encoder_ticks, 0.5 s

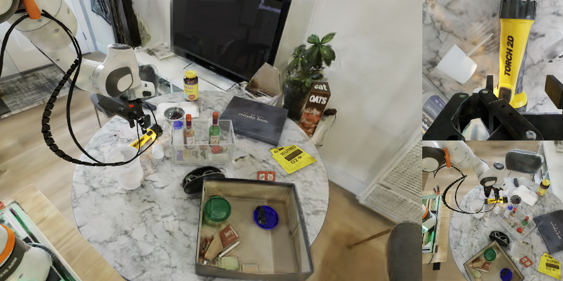R joints 19 26 0 -123 2 150 12, 531 183 108, -2 2 -100, -8 100 2, 64. Camera 133 -465 742, 59 41 -70, 59 -81 3
2259,2343,2049,645,2069,3753,2187,64

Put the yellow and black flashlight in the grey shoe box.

2268,2356,2042,650,2045,3771,2216,63
